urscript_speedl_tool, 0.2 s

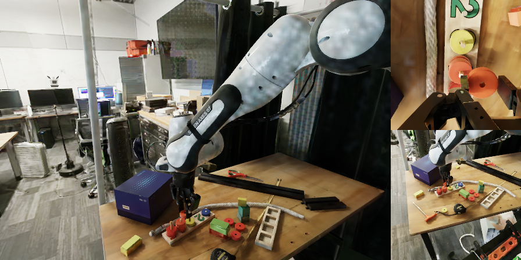R -50 457 605, 0 100 0, 67 0 -74, 35. Camera 551, -1 26 97, 100 3 0

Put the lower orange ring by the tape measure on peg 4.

speedl(in_tool([0.000, -0.006, 0.042, 0.00, 0.03, 0.04]), a=5)
rq_move(189)
